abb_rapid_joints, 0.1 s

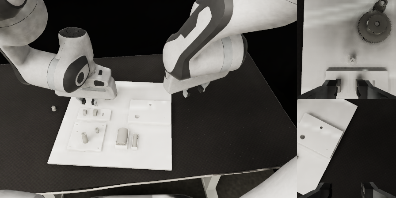R joints 14 -1 -4 -150 0 149 34, 428 -179 171, 0 0 -100, 34 -94 0, 38. L joints 0 26 -8 -134 14 161 33, 508 163 61, 3 2 -100, -14 -99 -2, 25. Camera -122 3 726, 69 -5 -73, -7 -100 0
T_ROB_R: MoveAbsJ [13.8,-0.6,-4.2,-149.9,0.4,149.2,34.2], vmax, fine, tool0;
T_ROB_R: g_MoveTo 38.0;
T_ROB_L: MoveAbsJ [-0.3,26.3,-7.9,-133.6,14.0,160.7,32.8], vmax, fine, tool0;
T_ROB_L: g_MoveTo 24.5;

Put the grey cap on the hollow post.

T_ROB_R: g_MoveTo 40.4;
T_ROB_L: MoveAbsJ [6.4,24.3,-9.8,-134.5,11.2,158.1,39.2], vmax, fine, tool0;
